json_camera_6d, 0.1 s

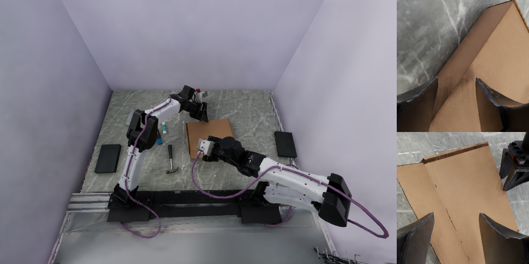R 52 69 776, -66 -23 71, 29 -96 -4, 56. L 33 -77 962, 71 19 68, 65 22 -73, 49. Camera 855, 2 -52 -86
{"right": {"position": [0.052, 0.069, 0.776], "rotation": [-0.694, -0.178, -0.698, 0.289, -0.956, -0.043], "gripper": 0.056}, "left": {"position": [0.033, -0.077, 0.962], "rotation": [0.289, -0.957, -0.032, 0.645, 0.219, -0.732], "gripper": 0.049}}

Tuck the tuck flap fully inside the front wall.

{"right": {"position": [0.056, 0.070, 0.783], "rotation": [-0.707, -0.305, -0.639, 0.330, -0.940, 0.084], "gripper": 0.056}, "left": {"position": [0.040, -0.071, 0.977], "rotation": [0.286, -0.956, -0.060, 0.654, 0.241, -0.717], "gripper": 0.050}}
